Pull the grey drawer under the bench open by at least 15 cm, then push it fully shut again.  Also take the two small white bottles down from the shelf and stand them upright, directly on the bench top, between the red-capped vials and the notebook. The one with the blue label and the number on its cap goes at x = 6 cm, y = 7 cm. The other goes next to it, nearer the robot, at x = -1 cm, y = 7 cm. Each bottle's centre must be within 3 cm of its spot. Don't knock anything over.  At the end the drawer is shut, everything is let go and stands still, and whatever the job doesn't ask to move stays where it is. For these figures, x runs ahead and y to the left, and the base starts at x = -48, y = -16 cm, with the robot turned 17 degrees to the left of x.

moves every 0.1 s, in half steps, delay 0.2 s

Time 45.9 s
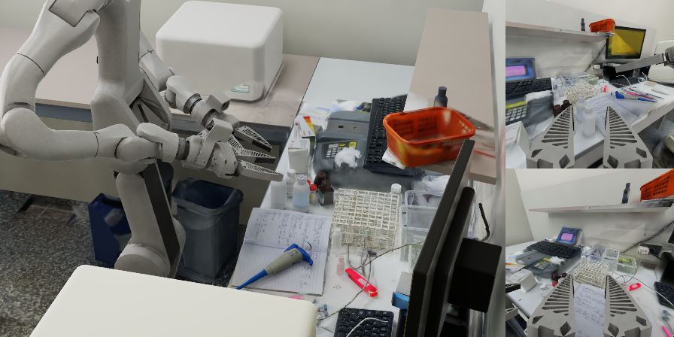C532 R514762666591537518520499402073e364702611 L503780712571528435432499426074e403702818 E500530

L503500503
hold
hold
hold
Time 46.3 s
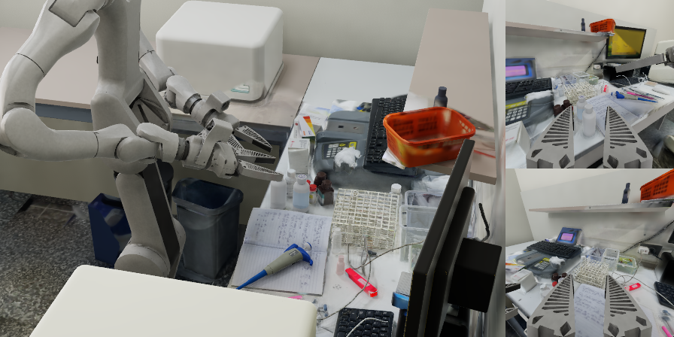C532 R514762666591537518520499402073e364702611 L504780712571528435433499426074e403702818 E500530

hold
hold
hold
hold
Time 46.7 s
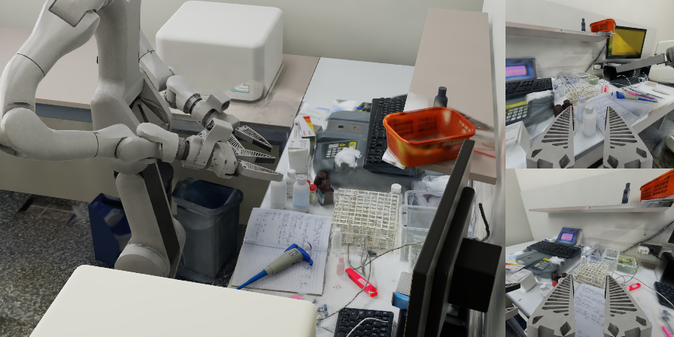C532 R514762666591537518520499402073e364702611 L504780712571528435433499426074e403702818 E500530

hold
hold
hold
hold
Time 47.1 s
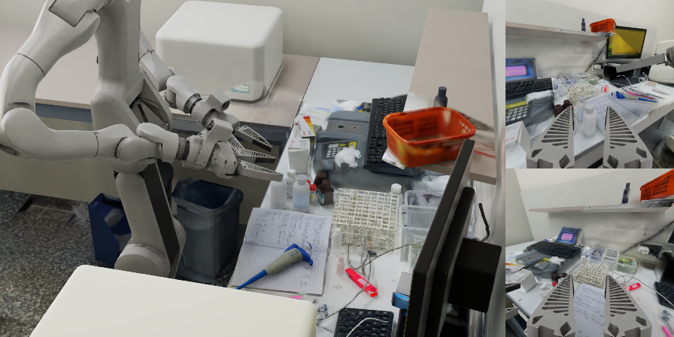C532 R514762666591537518520499402073e364702611 L504780712571528435433499426074e403702818 E500530

done
